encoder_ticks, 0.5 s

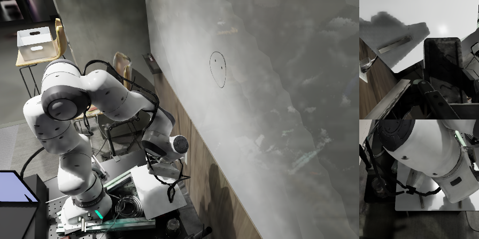R joints -8 -5 5 -157 42 129 -104, 320 90 145, -19 53 -82, -88 28 39, 45. Camera 153 -658 1107, 28 69 -67, 93 -38 0
1959,1992,2105,260,2531,3514,868,45

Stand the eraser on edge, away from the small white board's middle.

1951,2069,2047,282,2639,3420,474,5
